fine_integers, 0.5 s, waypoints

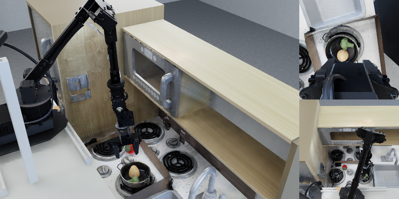R 212 -93 145, 5 -6 -100, -96 26 -6, 45. Camera -126 -764 810, 45 71 -54, 85 -53 0
21178,-9315,14514,-19032,24928,-1134,4546

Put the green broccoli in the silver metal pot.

21181,-8816,15210,-19190,24732,-1189,4397
